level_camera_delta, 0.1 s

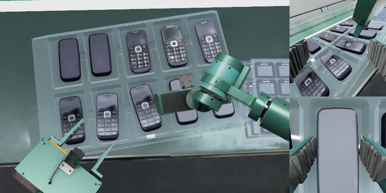R 93 1019 431, -6 91 41, 98 -1 18, 54. L -108 923 297, 53 25 81, 79 21 -58, 73. Camera 1051, 0 92 39, 100 0 0

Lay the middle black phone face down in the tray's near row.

R500505499499500500493 L500500500500500500499
